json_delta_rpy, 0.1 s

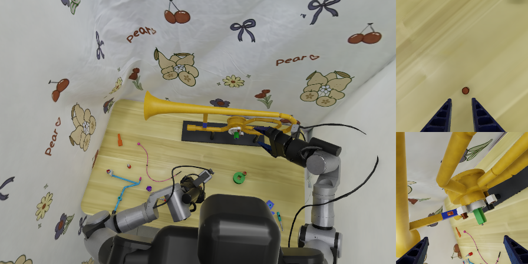R 493 -166 254, 58 63 -52, -36 -37 -86, 80. L 314 56 69, 45 -30 -84, -69 -72 -11, 23. Camera 20 56 1292, 41 2 -91, 7 -100 1

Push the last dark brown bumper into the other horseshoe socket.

{"left": {"position": {"x": -2.1, "y": 1.6, "z": -1.7}, "rotation": {"roll": -0.5, "pitch": 0.8, "yaw": 0.6}, "grip": 0.29}}
